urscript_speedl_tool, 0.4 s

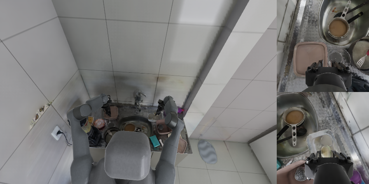R 240 1175 776, -27 96 11, 37 0 93, 38. L -283 1134 724, 13 99 3, 16 0 -99, 30. Camera 1400, 2 72 69, 100 -3 0

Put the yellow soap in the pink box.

speedl(in_tool([-0.005, -0.021, -0.057, 0.00, 0.01, 0.06]), a=5) # right
rq_move(181) # right
speedl(in_tool([0.000, 0.000, 0.000, 0.00, 0.00, 0.00]), a=5) # left
rq_move(170) # left
